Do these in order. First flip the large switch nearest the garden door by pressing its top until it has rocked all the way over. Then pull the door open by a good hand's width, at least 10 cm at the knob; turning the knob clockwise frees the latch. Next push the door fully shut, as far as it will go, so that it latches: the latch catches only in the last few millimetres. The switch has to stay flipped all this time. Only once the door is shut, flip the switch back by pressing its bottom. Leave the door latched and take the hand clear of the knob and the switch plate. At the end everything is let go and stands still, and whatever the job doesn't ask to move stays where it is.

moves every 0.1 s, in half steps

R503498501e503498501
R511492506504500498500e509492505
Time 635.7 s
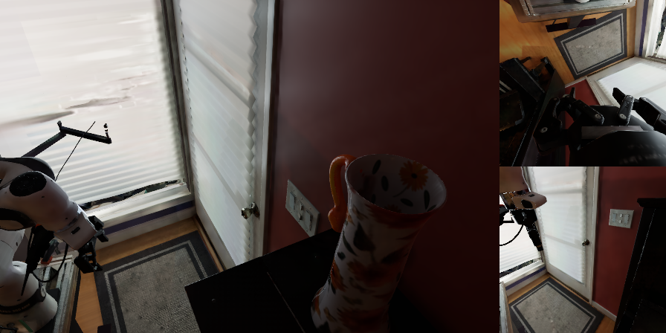C537 R394704408517596520490481598088e263634397

R526482514505502497500e518484511
R547468525510504493500e533472518
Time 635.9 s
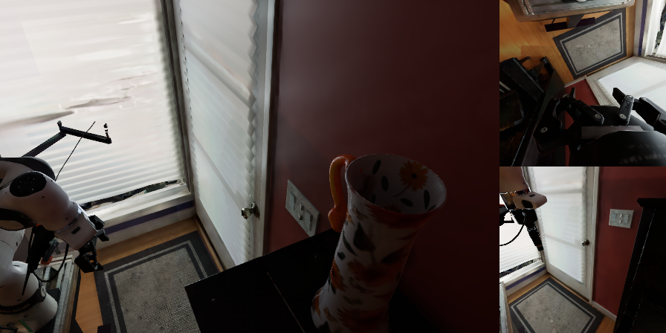C537 R395703409518596522491480597088e264634397

R568454533514504492500e547460527
R588444539517506490500e565448536
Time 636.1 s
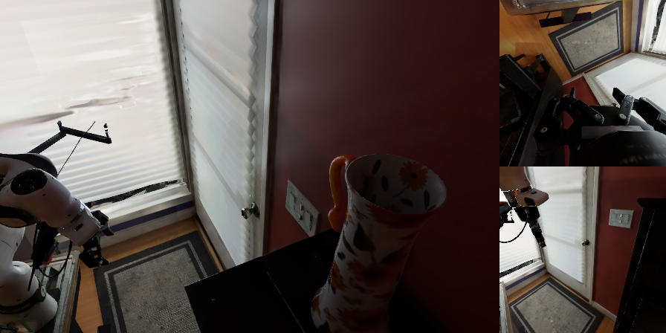C537 R399700413521594525492476597088e266632398

R608438543519506489500e582440544
R625436548521506488500e600434551
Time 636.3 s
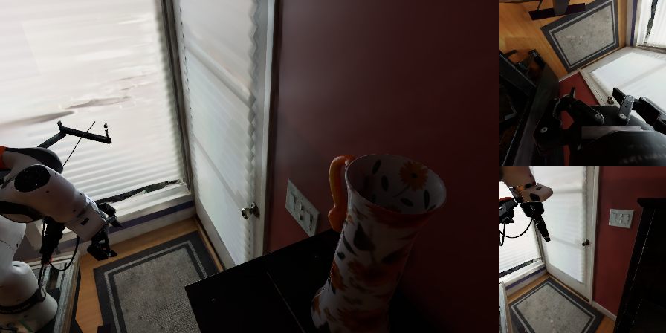C537 R406695417525592530493471595088e270629400

R644434555524506485500e615432553
R660434561526506484500e629434551
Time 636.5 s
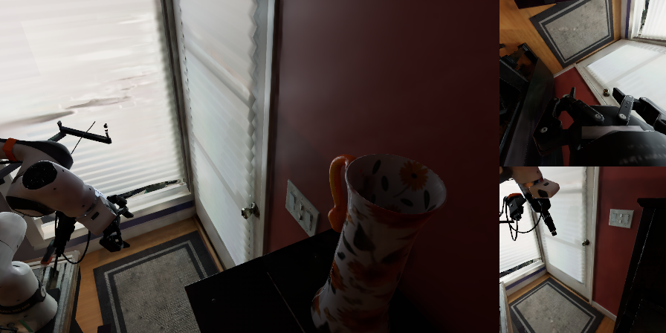C537 R415690422530588536493464593088e277625403

R673436566529508482500e641440548
R684440570532510483500e652446544
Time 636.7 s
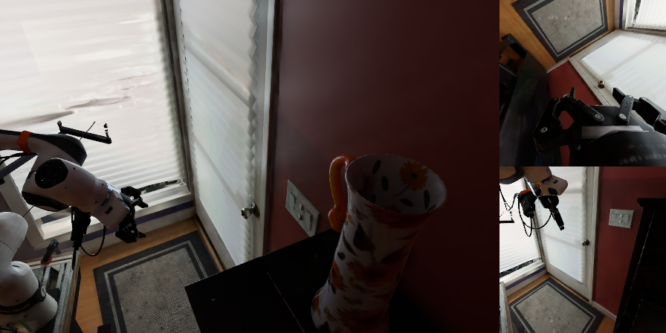C537 R426685428535584542494457590088e285621406

R694444572536510481500e661454538
R700450571538512482500e667464533
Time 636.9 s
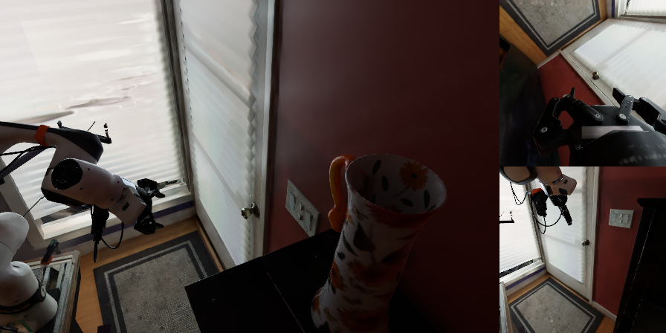C537 R439681434540577549495449586088e295617409

R705456569540514482500e672474524
R707464563543518483500e675486516
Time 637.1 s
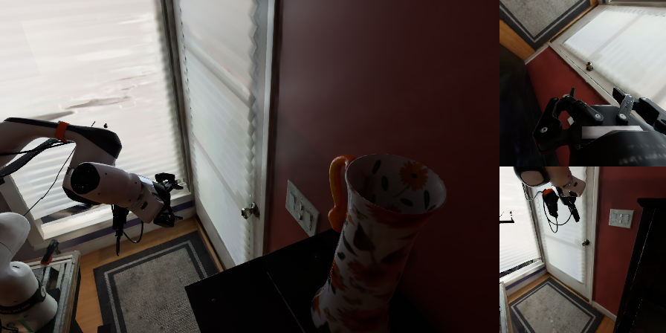C537 R453678440546570555496440580088e306615411

R706472560545520484500e673498508
R701480550548522485500e670510501
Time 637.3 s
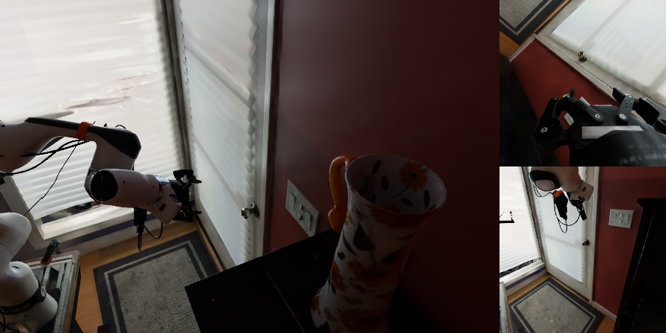C537 R466677445552561560498431572088e318615412

R695486540549524486500e666520492
R686492527550528488500e658530485
